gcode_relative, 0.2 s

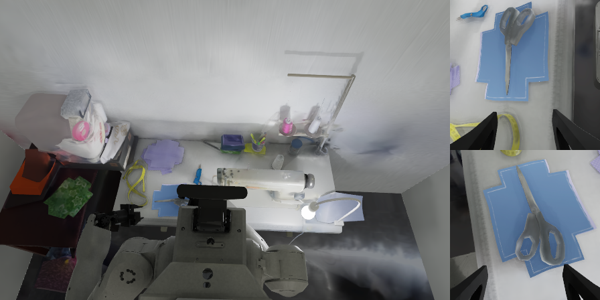R 345 140 121, 18 61 -77, 97 -25 3, 69. L 285 366 126, 40 -58 -71, -90 -9 -43, 50. Camera -100 -25 1420, 50 -1 -86, 3 -100 2

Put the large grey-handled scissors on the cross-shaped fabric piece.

T1 G91 G1 X-1.7 Y2.4 Z-0.8 A0.3 B0.6 C0.4 S69.4
T2 G91 G1 X0.0 Y0.0 Z0.0 A0.0 B0.0 C0.0 S50.5
